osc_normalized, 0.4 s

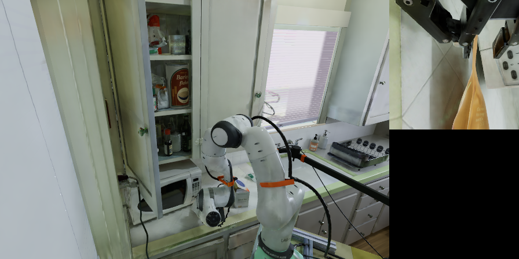R 431 -189 70, 50 -65 -57, 38 -43 82, 30. Camera 3 694 983, 44 -82 -37, -88 -47 0

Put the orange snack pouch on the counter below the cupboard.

[-0.041, 0.056, -0.021, -0.004, -0.009, -0.008, -1.00]
